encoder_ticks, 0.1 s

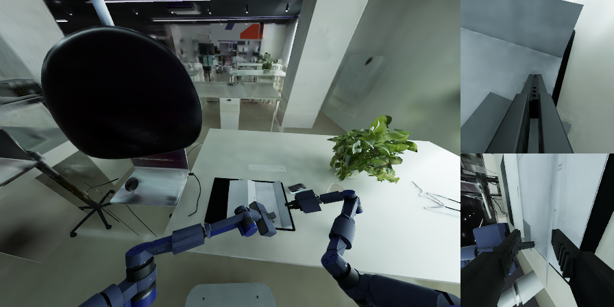R joints -53 95 142 -76 29 120 -30, 545 -335 63, 10 83 -55, -6 -54 -84, 32. L joints 25 113 -9 -46 -51 39 10, 480 -231 26, 16 -65 -74, -97 -24 0, 0. Base. Camera 175 1 754, 78 -2 -63, -2 -100 0
1440,3124,3660,1187,2376,3413,1706,32,2332,3335,1950,1523,1465,2492,2158,0,0,0,2048

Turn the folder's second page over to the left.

1431,3132,3615,1137,2326,3383,1728,16,2330,3333,1950,1522,1470,2497,2151,0,0,0,2048
